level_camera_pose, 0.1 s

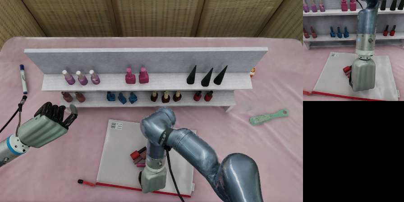R 7 830 72, 26 81 52, 8 52 -85, 29, tips -29 94 115, -47 123 134, -43 80 86, -55 81 70, -70 83 57. L -243 605 218, 36 54 76, 86 -51 -5, 25, tips 5 94 116, 22 120 139, 25 80 89, 38 82 73, 54 83 61. Camera 857, 0 93 36, 100 0 0
R502707268526581552508552415029t500500500i500500500m500500500r500500500l500500500 L439651304536554576586449495025t500500500i500500500m500500500r500500500l500500500

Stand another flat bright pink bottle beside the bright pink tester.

R502708268527581552507552415000 L439651304537554576586449495032
